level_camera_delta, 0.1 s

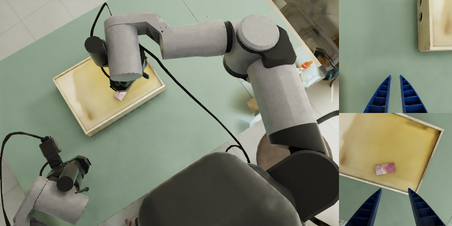R -117 808 255, -11 99 10, 62 -1 78, 52. L -304 893 10, -20 93 31, 84 0 54, 17. Camera 983, 0 98 19, 100 0 0

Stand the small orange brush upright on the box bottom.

R536505504501511500499 L500500500500500500501
